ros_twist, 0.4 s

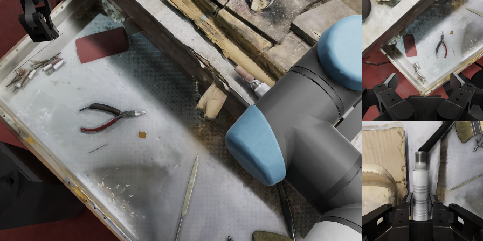R 475 -127 255, 0 -1 -100, -100 3 0, 24. L 325 240 368, 0 1 -100, -65 -76 -1, 85. Camera 246 -93 950, 14 12 -98, 67 -74 0

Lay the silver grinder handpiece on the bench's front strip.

right_twist: {linear: {x: 0.001, y: 0.000, z: -0.002}, angular: {x: 0.00, y: 0.00, z: 0.00}}
right_gripper: {position: 0.000}
left_twist: {linear: {x: 0.000, y: 0.000, z: 0.000}, angular: {x: 0.00, y: 0.00, z: 0.00}}
left_gripper: {position: 0.085}
